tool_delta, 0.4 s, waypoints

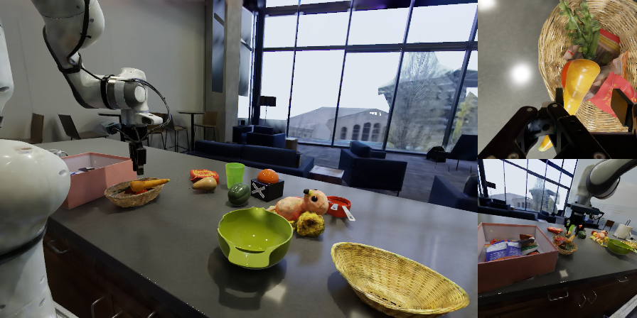R -355 253 809, 0 100 -1, -59 1 81, 54. Camera 382, 1 23 97, 100 -4 0

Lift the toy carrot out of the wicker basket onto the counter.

R498502556500499526499
